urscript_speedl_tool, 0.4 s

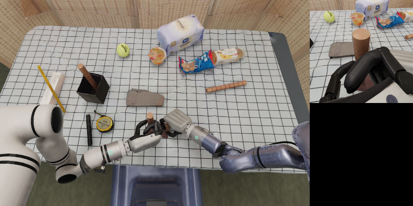R 44 732 152, -51 80 -32, -55 -2 83, 11, tips -6 95 111, -20 108 139, -22 77 84, -37 81 73, -51 82 59. L -19 614 163, 12 56 82, 99 -1 -13, 21, tips -4 93 120, 16 115 145, 16 79 82, 31 83 70, 47 86 60. Camera 739, -1 93 36, 100 1 0

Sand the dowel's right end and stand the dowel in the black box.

speedl(in_tool([0.000, 0.000, 0.000, 0.00, 0.00, 0.00]), a=5) # right
rq_move(229) # right
set_thumb([0.000, 0.000, 0.000]) # right
set_index([0.000, 0.000, 0.000]) # right
set_middle([0.000, 0.000, 0.000]) # right
set_ring([0.000, 0.000, 0.000]) # right
set_little([0.000, 0.000, 0.000]) # right
speedl(in_tool([-0.023, 0.070, -0.033, 0.00, 0.00, 0.00]), a=5) # left
rq_move(255) # left
set_thumb([0.000, 0.000, 0.000]) # left
set_index([0.000, 0.000, 0.000]) # left
set_middle([0.000, 0.000, 0.000]) # left
set_ring([0.000, 0.000, 0.000]) # left
set_little([0.000, 0.000, 0.000]) # left
